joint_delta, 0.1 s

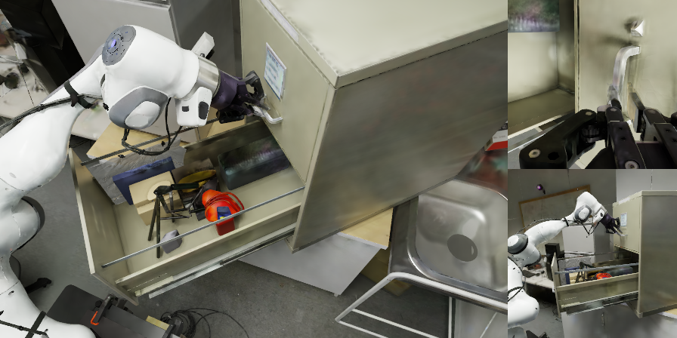R joints -126 -50 68 -84 52 115 85, 669 -254 537, 52 -48 -71, 53 -47 71, 18. Camera 156 -453 1107, 51 22 -83, 39 -92 -1

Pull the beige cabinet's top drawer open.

R503500497500498494501482
